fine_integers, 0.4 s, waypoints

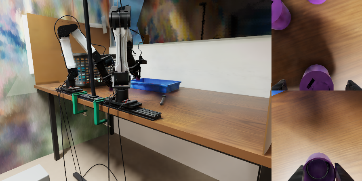R 293 -98 122, 47 -12 -88, -30 -95 -3, 26. L 259 147 34, 38 -16 -91, -37 -93 0, 51. Camera -519 -792 242, 74 64 -20, 66 -75 0
29315,-9759,12246,29634,-4602,7696,2570,25950,14706,3436,29349,-5694,6389,5132

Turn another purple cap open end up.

43989,-8502,12462,30584,423,7379,2033,26162,14660,2866,29392,-5701,6264,5156
